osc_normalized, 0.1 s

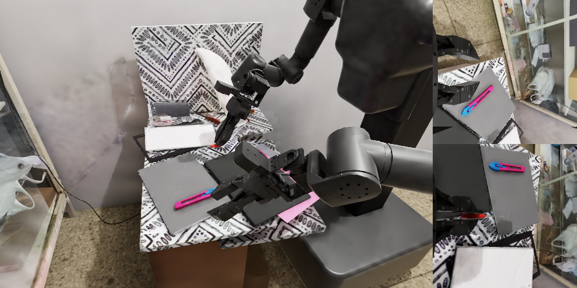R 449 -143 148, 49 3 -87, 0 -100 -3, 12. L 577 193 202, 61 -37 -70, -43 -90 9, 50. Camera 715 617 708, -26 -77 -58, -95 32 0

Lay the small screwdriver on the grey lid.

[0.045, 0.045, -0.004, 0.017, 0.001, 0.018, 1.00, 0.000, 0.000, 0.000, 0.000, 0.000, 0.000, 0.07]
